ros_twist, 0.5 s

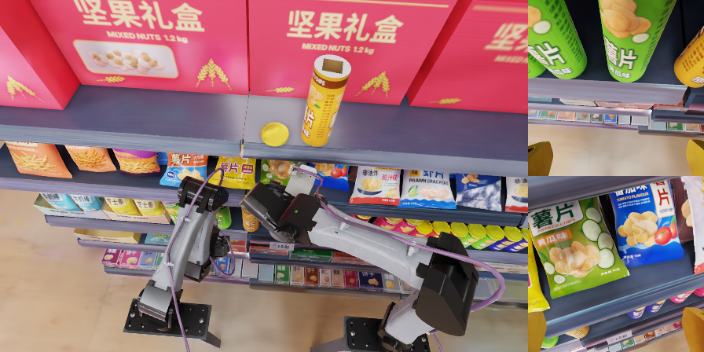R 298 -28 529, 82 -22 -53, -28 -96 -3, 83. L 290 240 156, 68 5 -73, 7 -100 0, 83. Camera -85 46 1173, 55 2 -84, 7 -100 2

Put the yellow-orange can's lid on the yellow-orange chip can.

right_twist: {linear: {x: 0.025, y: 0.064, z: 0.086}, angular: {x: -0.04, y: -0.13, z: -0.04}}
right_gripper: {position: 0.082}
left_twist: {linear: {x: 0.000, y: 0.000, z: 0.000}, angular: {x: 0.00, y: 0.00, z: 0.00}}
left_gripper: {position: 0.083}
